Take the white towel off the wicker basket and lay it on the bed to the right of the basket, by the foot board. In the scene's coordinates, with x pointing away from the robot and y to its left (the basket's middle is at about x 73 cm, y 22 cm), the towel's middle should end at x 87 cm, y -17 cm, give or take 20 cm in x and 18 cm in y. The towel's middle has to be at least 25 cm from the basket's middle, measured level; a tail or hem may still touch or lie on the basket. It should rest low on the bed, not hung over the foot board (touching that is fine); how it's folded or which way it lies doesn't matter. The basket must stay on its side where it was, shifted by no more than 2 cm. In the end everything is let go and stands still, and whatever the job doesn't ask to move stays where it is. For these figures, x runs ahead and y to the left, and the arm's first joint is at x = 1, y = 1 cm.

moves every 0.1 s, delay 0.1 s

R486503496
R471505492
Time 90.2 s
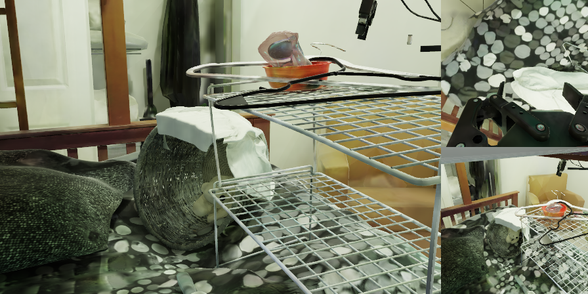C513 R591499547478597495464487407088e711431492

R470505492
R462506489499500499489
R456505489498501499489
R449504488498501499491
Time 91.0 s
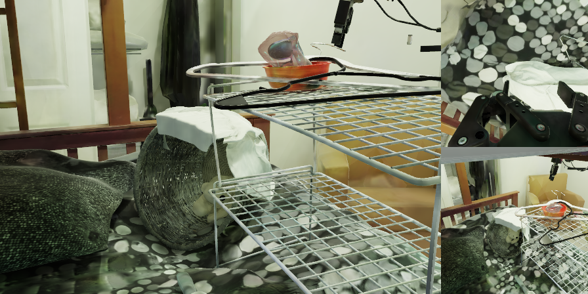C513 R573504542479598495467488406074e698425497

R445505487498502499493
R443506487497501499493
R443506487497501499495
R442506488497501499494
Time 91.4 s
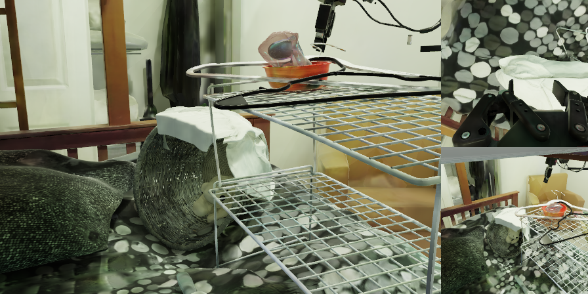C513 R561506538479598494467488406064e687423500

R442507488498502499494
R442507487498502499494
R456504490
R456504490498501499489
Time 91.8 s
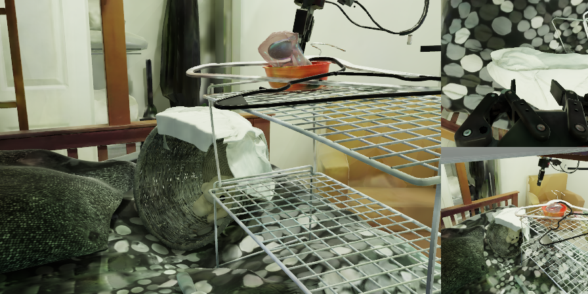C513 R547508534480598494467487406058e674423503

R455504490498501499489
R450505488497501500491
R446508486497501499494
R444511486497501499494
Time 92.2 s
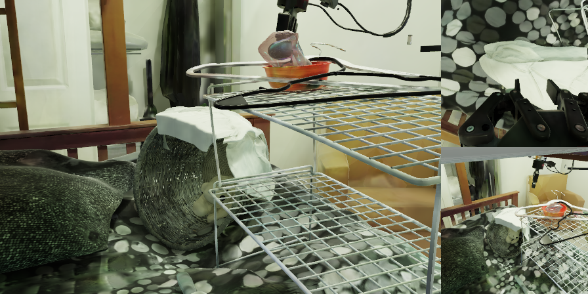C513 R536510531481598493468487406046e663424505

R443513486497501499495
R456509490498502499500
R457511490498502499500
R457512490
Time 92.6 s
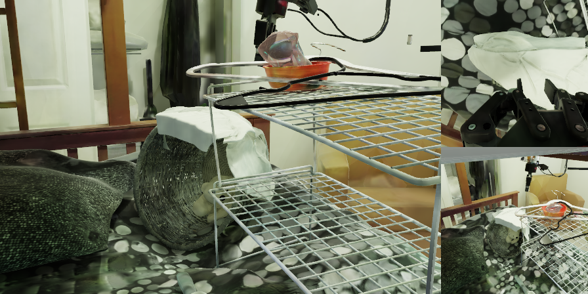C513 R524513528482598492469486406040e652427507

R456513489
R462511491
R466513492
R471513494
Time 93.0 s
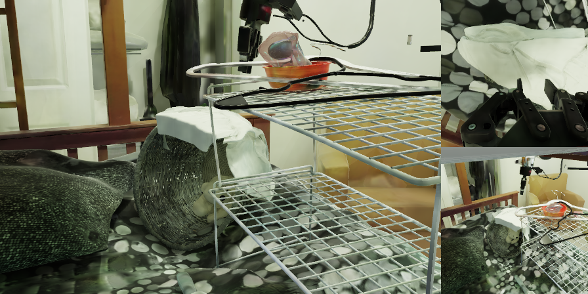C513 R513518524482598491469485406040e642431508

R474512495
R477511496
R480509496
R482507497
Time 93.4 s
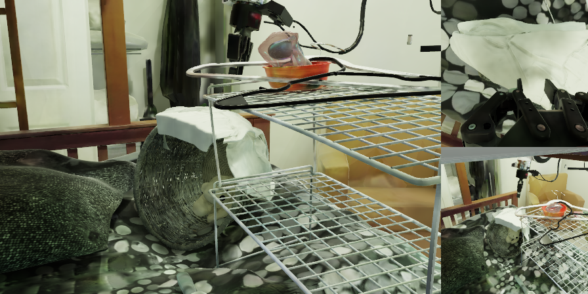C513 R508521523482598490468485406040e636434509

R484506497
R485506497
R486506498
R486506498
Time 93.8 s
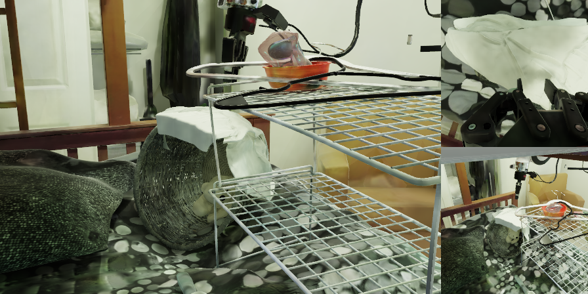C513 R505523522482598490468485406040e633436509

R489504499
R491502499
R493501499
R494500499
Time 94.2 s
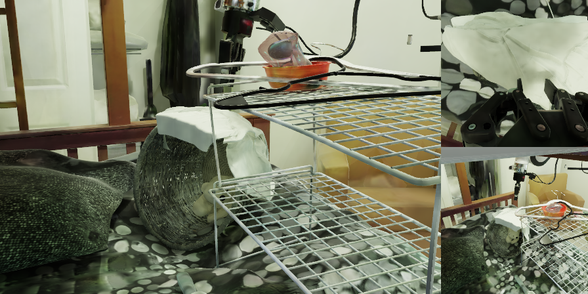C513 R503525522482598490468485406040e632437509

R494500499
R495500500
R497501500
R498501501
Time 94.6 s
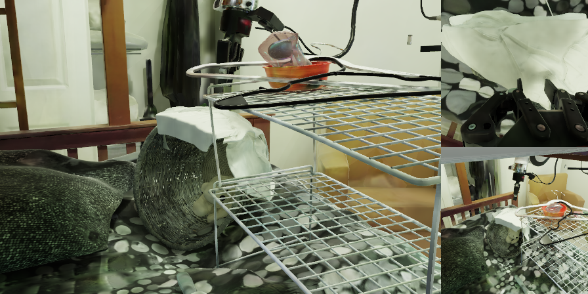C513 R502525521482598490467484407040e631437509

hold
hold
hold
hold
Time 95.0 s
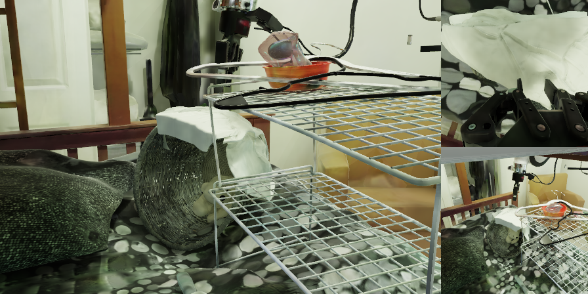C513 R501525521482598491467485407040e630438509

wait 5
R499509499
R496519498
R494529498
R492533498
R492532498
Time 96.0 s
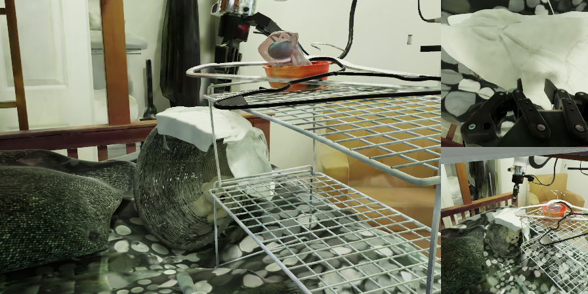C513 R500529521483598491467485407040e629439509

R494523498
R496517499
R497513499
R497511499
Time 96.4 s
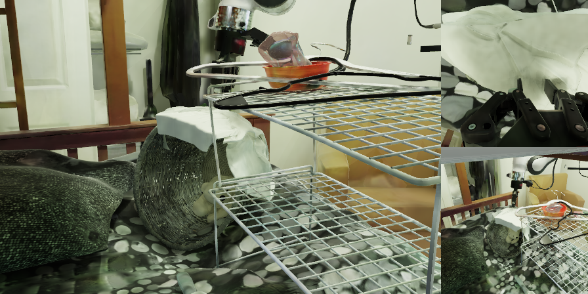C513 R499536520483598491467485407040e626441509

R497511499
R498512499
R498512499
R498512499
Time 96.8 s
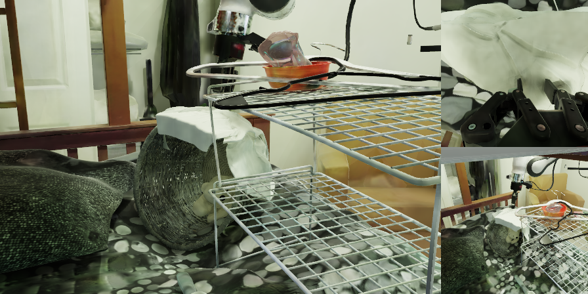C513 R498539520483598491467485407040e624442509

R498510499
R499507500500501501461
R500505500500501501461
R500503500500501501463
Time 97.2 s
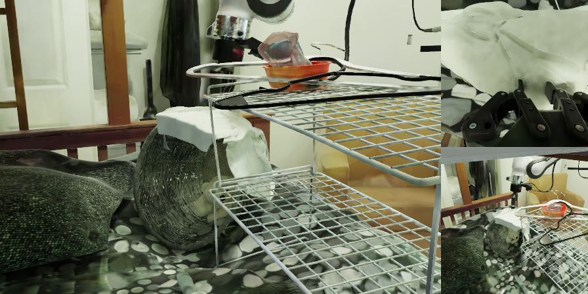C513 R498541520483598491467485407032e623443509

R500502500500500501474
R500502500500500501484
R500502500500500501491
R501502500500500501491
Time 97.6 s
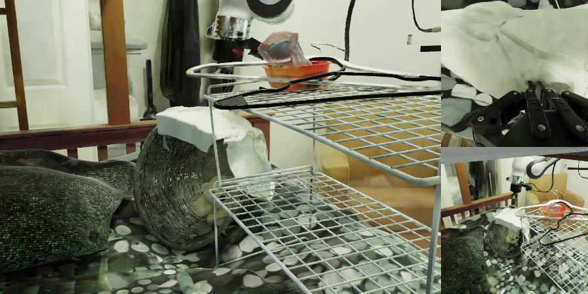C513 R497541520483598491467485407009e623443509

R501502500500500501491
R501501499
R502501499
R502501499
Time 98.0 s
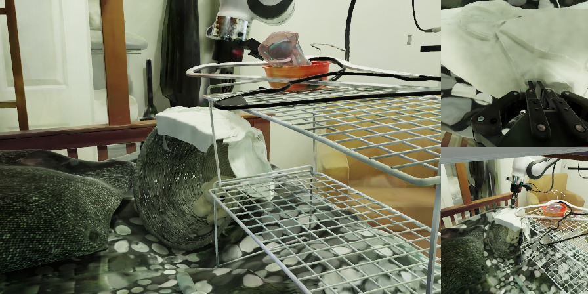C513 R497542520482598491467485407009e623443509

R502501499
R502501499
R502501499
R502501499
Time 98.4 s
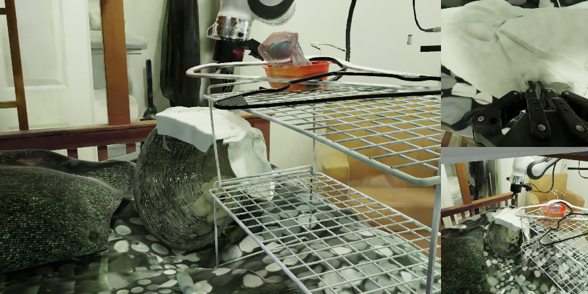C513 R497542520481598491467485407009e624443509

R502501499
R502501499
R502501499
R502501499
R502501499
R502501499
R502501499
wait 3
R502485501
R503468502
R505448506
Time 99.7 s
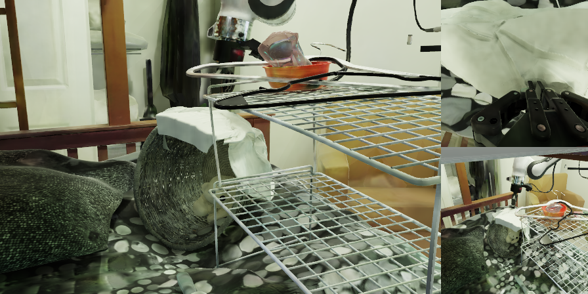C513 R498542520482598491466485407009e624442509

R505428510
R504416518
R502432517
R502434522
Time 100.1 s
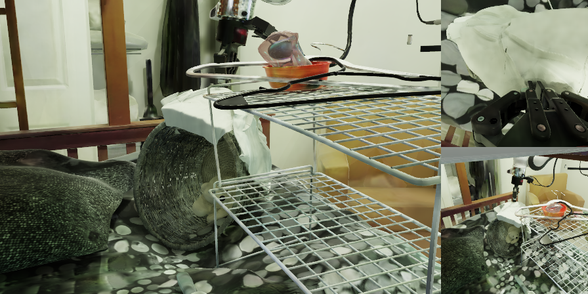C513 R500530520483598490467485407009e628439509

R503437529
R503433537
R500446531
R497460522
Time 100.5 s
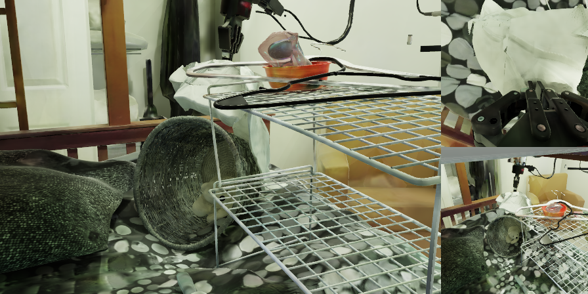C513 R503514526483598491466485407009e632436510

R495476512
R493485506
R493487505
R493487505
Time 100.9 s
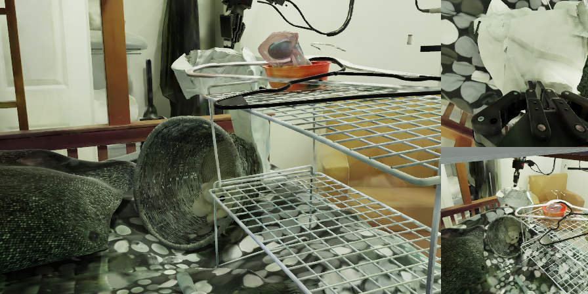C513 R504508530483598491466485407009e634436511

R493488505
R493491505
R495495505
R496499503
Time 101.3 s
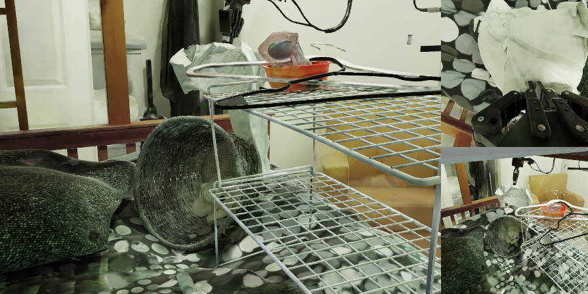C513 R503505531482598491467485407009e633436511

R498501501
hold
hold
hold
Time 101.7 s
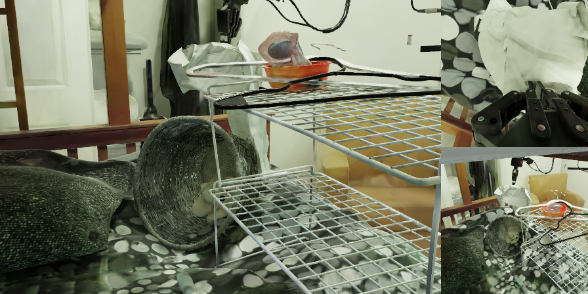C513 R502505532482598491467485407009e632437511

hold
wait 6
R505499515501501501492
R509499529502503501492
R509499529503502501492
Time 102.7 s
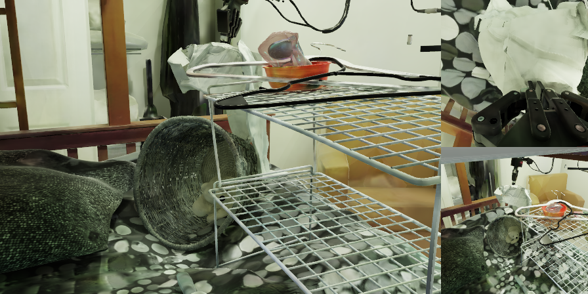C513 R502504533482598491466485407009e632437512

R511499536504502502492
R512500540504502502492
R513501545505503502492
R514502550506503502492
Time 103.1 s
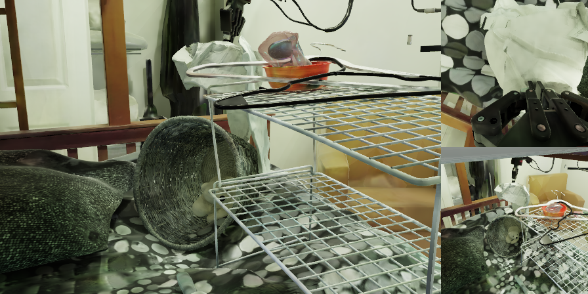C513 R504504543481598493464486408009e633436514

R514502551506503503492
R514503550506503503492
R514503550507503503492
R514503549507503503492
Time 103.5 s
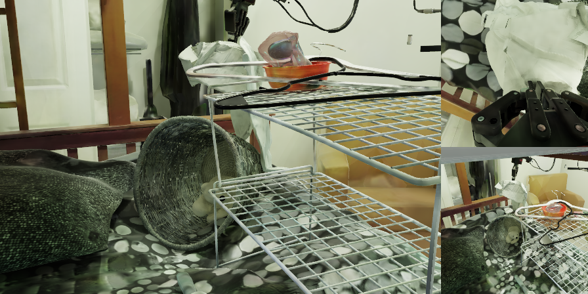C513 R507503558479598497460488409009e634436516

R513503549507503502492
R513504549507503502492
R511504550507503502492
R509506551507503503492
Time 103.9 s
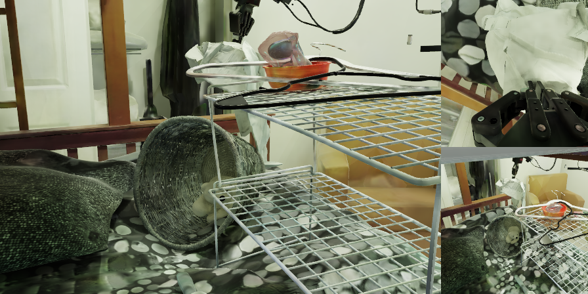C513 R511503573477597502457492410009e635436519

R507508552507504503492
R505511552507504503492
R504512552507504502492
R501519550507503502492
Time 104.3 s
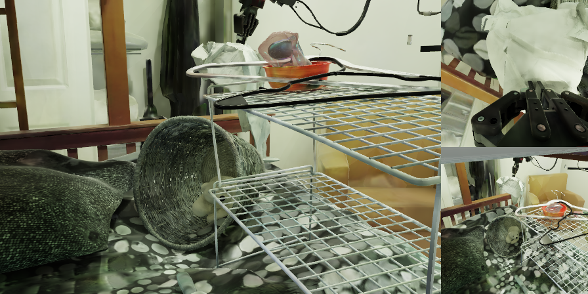C513 R513503585475597506454494412009e636437521

R497524549508503502492
R494527548508503502492
R491535541507502502492
R489540536506501501492
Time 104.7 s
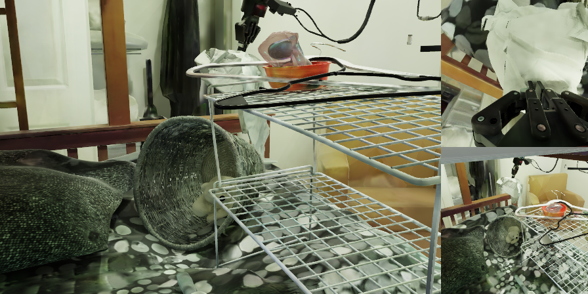C513 R515509598473596512450496414009e634439525

R487544531505501501492
R485548525504500501492
R482549520503499501492
R481549516
